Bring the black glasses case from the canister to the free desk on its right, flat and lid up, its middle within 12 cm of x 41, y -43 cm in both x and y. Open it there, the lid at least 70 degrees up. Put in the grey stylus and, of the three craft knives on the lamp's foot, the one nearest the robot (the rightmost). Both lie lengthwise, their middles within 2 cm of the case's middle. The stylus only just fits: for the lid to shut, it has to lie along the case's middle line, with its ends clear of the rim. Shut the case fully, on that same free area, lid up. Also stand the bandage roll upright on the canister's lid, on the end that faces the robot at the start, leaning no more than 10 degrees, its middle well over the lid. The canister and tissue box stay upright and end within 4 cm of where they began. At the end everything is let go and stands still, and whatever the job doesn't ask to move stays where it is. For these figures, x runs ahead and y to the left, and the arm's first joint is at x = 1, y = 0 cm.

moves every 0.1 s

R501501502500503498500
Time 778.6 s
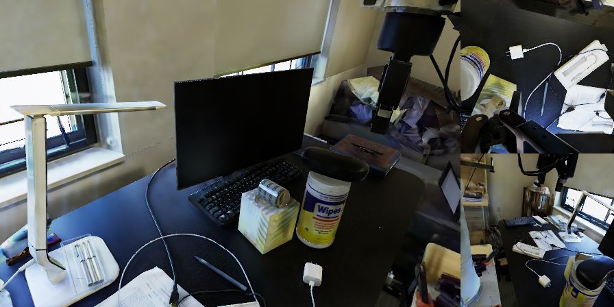C529 R561550358496599490454489412088e659485291

R502502504501506496500
R504504509502515490500
R506505515503523484500
R509506523504533476500
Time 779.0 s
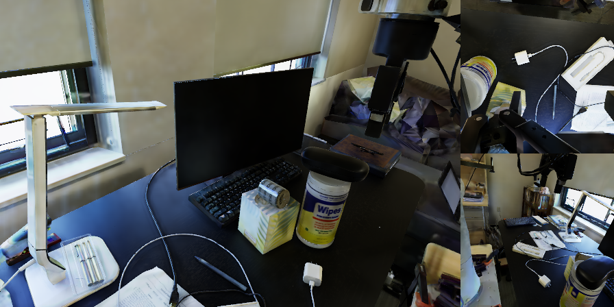C529 R561552358499600491444492417088e657484291

R512505528505540471500
R512505532505545467500
R511505534504547466500
R510505534504548466500
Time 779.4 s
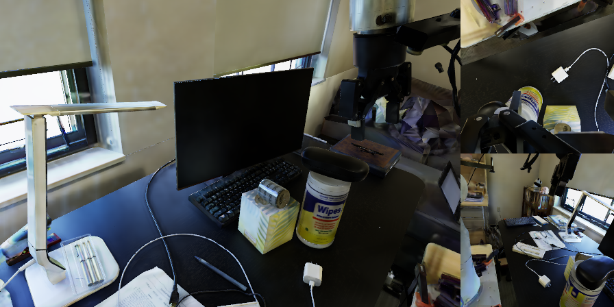C529 R565555365523597492417515447088e641477294

R509505535504549467500
R508505535504551471500
R507505535505552473500
R507505535506554478500
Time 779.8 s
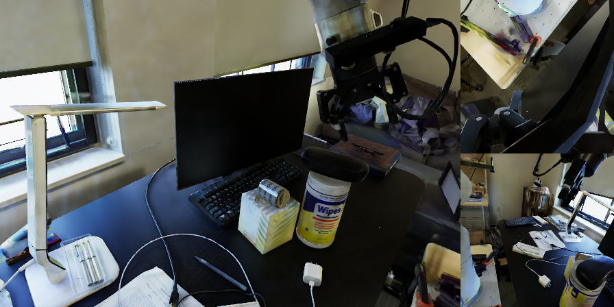C529 R568560374542588477410544500088e622473308

R508505535507555481500
R508506534509555486500
R507507531511556491500
R506508529513556497500
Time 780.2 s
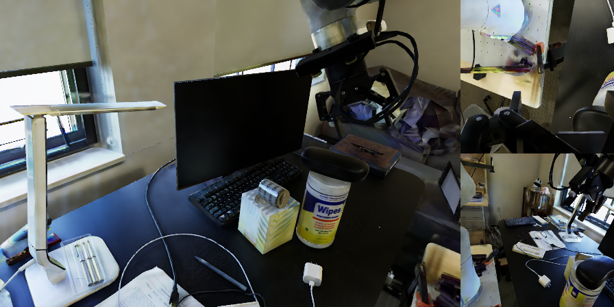C529 R571564384538585464431552550088e616473318

R504510529517556502500
R504512529520554506500
R506514527523553509500
R508515523525551512500
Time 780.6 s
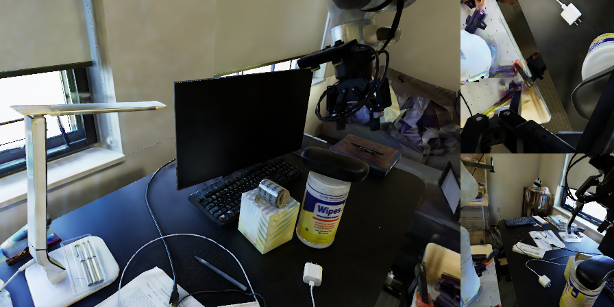C529 R572569395514593467466536587088e618473317

R509515520527551513500
R511514517528550514500
R512514516528550514500
R512515514527546513500
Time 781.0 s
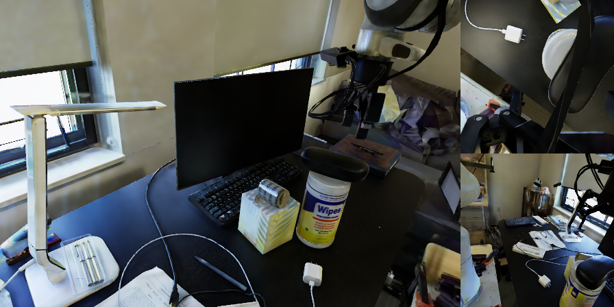C529 R573573403494599489504512599088e624473305

R512516513525543512500
R509523511520535510500
R506530511516528508500
R504528508510518505500
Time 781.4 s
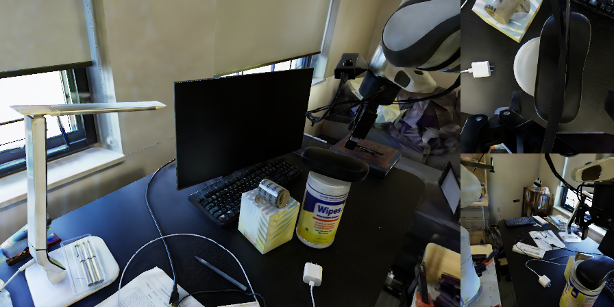C529 R574580409483597515540493591088e626475295

R503525507506511503500
R502514505503507502500
R501507505502505501500
R501502504501504501500
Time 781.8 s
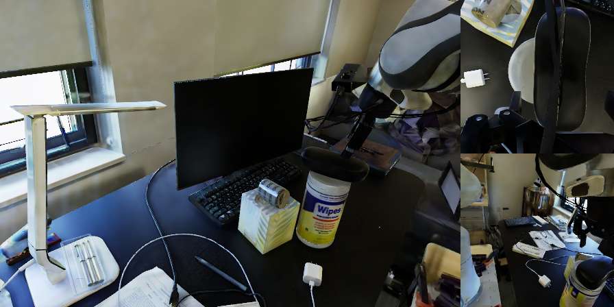C529 R575586409483596520547490588088e625475296

R501500504501503501500
R501500503
R502500503
R502500502
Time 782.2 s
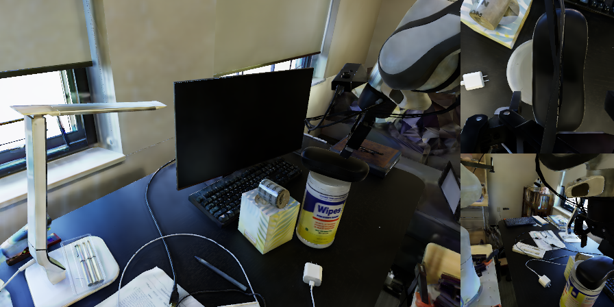C529 R575586410483596521548490587088e625474296

hold
hold
hold
hold
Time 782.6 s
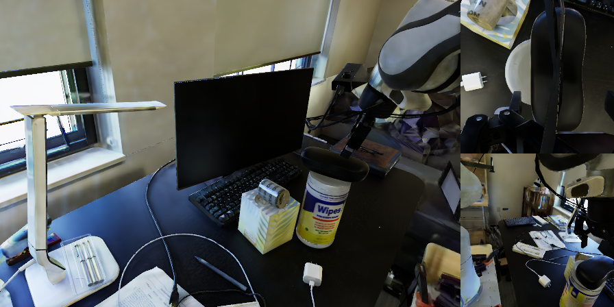C529 R575586410483596522549490586088e624474296

R497507503
R495514505
R493524508
R491531510
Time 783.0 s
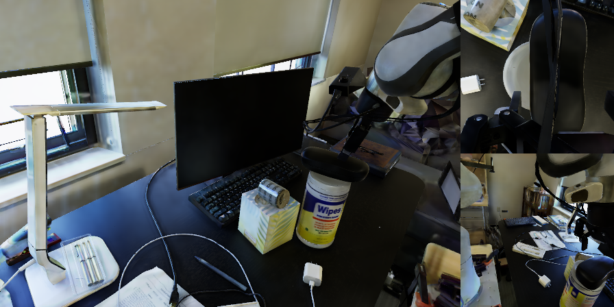C529 R574589411483596523550489586088e623474299

R491535511
R490537510
R491532509
R491527507
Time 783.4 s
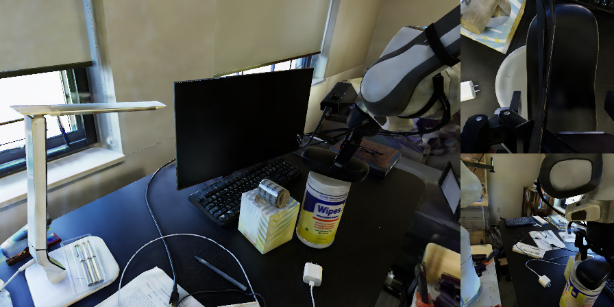C529 R573598414483596522551489585088e620473309

R492516505
R492508504
R492501504
R492498503
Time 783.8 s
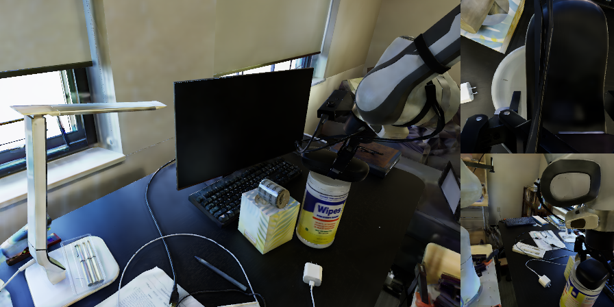C529 R573603414484596522551489585088e618473314

R492497503
R493498502
R494499502
R497500502
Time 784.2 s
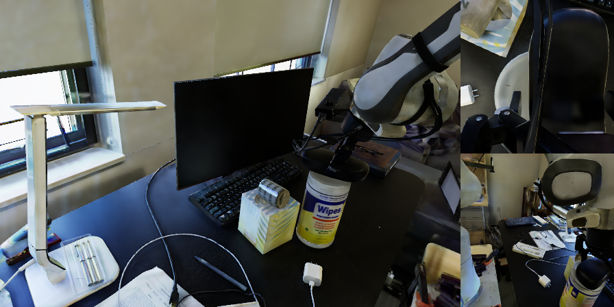C529 R571602415483596522550489586088e618473314

hold
hold
R502500500
hold
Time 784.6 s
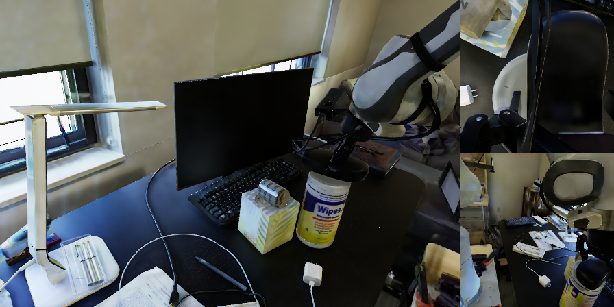C529 R571603415482596522549489586088e618473315

hold
hold
hold
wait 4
R501499499499500500460
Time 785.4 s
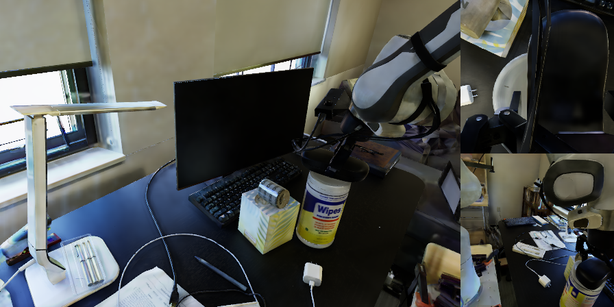C529 R571603415482596522549489587087e618473315

R501499499500501500460
R500499499500501500460
R500499499500500500460
R500499500500500500460
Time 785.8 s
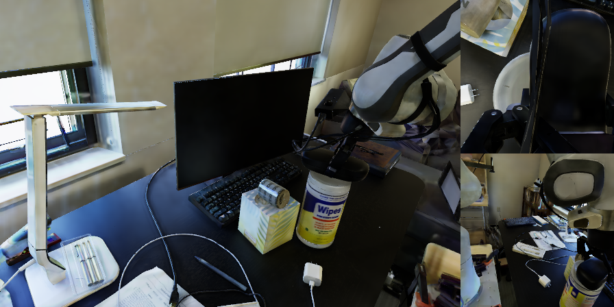C529 R571603415483596521549490587071e618473315

R500499500500500500460
R500499500500500500460
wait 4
R501492501
R501485502
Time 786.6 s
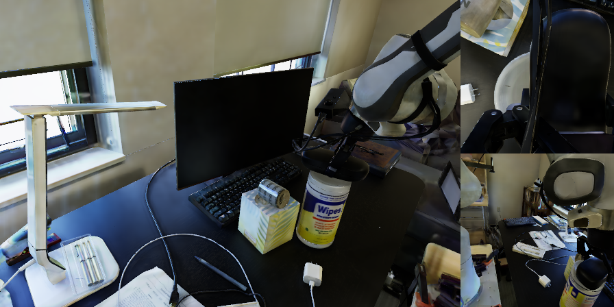C529 R571602415483596521549490587071e618473315

R509475517500496500490
R517468533501492500490
R529470555501486499490
R537476571501481499490
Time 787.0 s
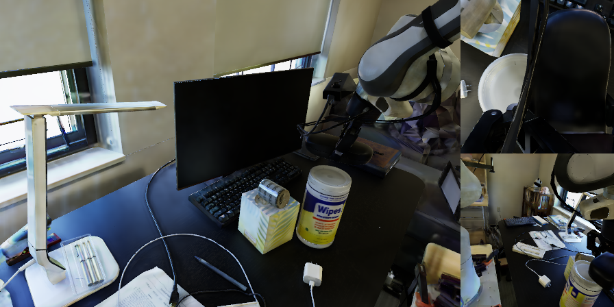C529 R575593423480596520542490590071e620473314

R541484581500478499490
R541491587499477498490
R537497587499478498490
R533499586499478498490
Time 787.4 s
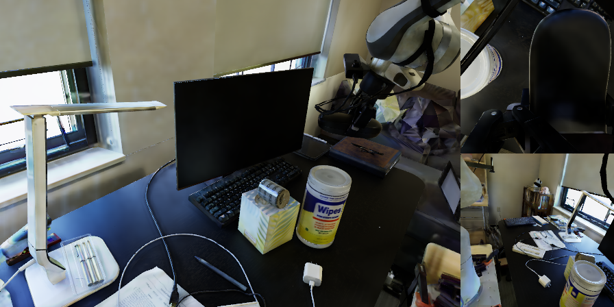C529 R588585444476596517522489597071e620473326

R527502576499481499490
R523503567499483499490
R516506551499488499490
R511507538499491499490
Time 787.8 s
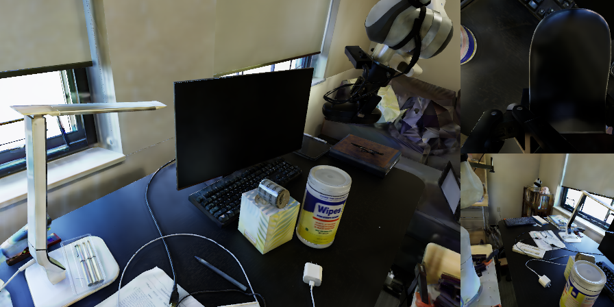C529 R594583460475596513507489599071e618477340

R505509525499494499490
R503509516499496499490
R502509510
R502509507
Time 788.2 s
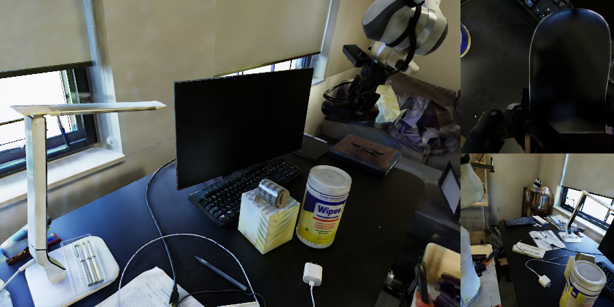C529 R595583464475596512503489599071e617478344

R503509506
R503509505
R503509505
R502507504
